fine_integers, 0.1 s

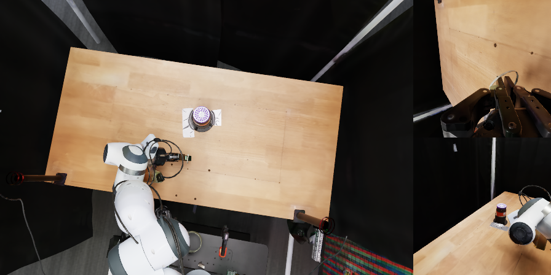R 490 136 60, 13 -82 -56, -7 55 -83, 8. Camera 423 47 1582, 11 2 -99, 18 -98 0
48958,13617,6004,-1923,26974,-14348,845

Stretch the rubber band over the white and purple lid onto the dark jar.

48503,13464,5989,-2165,27101,-14271,828
